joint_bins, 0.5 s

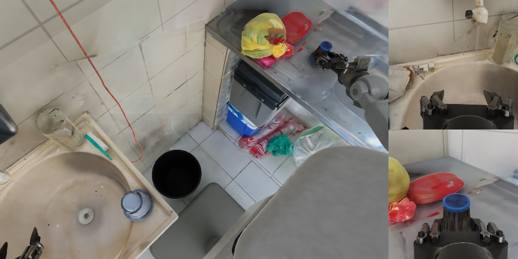R joints 48 -47 -86 94 74 -16 -1, 264 -827 49, 71 -52 -47, -59 -81 1, 51. L joints -9 16 50 -122 -87 25 -2, 464 375 138, 78 -23 -58, -28 -96 0, 79. Camera 142 28 871, 28 -27 -92, -70 -72 0

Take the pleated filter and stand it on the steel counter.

130 129 123 126 127 132 128 29 128 128 128 128 128 128 128 229
